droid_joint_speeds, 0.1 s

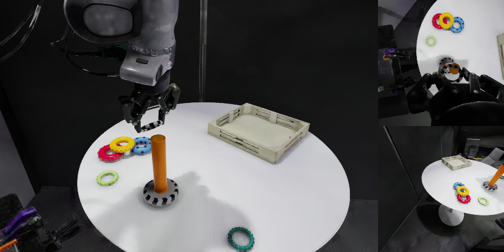R joints -6 -4 -4 -138 23 133 75, 487 -31 239, 7 28 -96, 98 -18 2, 60. Camera 187 -481 528, 61 63 -48, 72 -69 -1

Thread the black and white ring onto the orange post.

[-0.01, 0.00, 0.00, 0.00, 0.00, 0.00, 0.00, 0.77]
